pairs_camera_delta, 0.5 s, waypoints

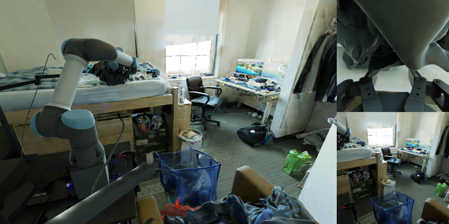R -461 -329 1488, -22 59 78, 91 -16 38, 55. Camera 1434, 0 -92 -39

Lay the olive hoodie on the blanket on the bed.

position x=-14 y=-2 z=+34 rotation rx=+0.2 ry=-0.1 rz=+0.3 grip=-1
